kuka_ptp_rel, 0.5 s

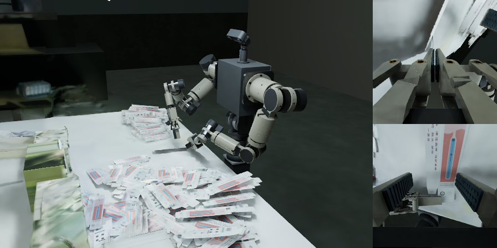R joints 146 -99 45 82 55 -106 -110, 349 -126 81, -8 39 -92, -7 -92 -38, 63. L joints -96 -107 147 -87 -38 57 -69, 273 -106 37, -11 -88 -47, 39 -47 79, 1. Camera 944 1677 861, -32 -88 -34, -94 34 0

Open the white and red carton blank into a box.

R: GRIP(64.5)
L: PTP_REL {A1 1.47, A2 2.27, A3 3.01, A4 -6.84, A5 5.10, A6 -0.76, A7 1.28}
L: GRIP(0.0)
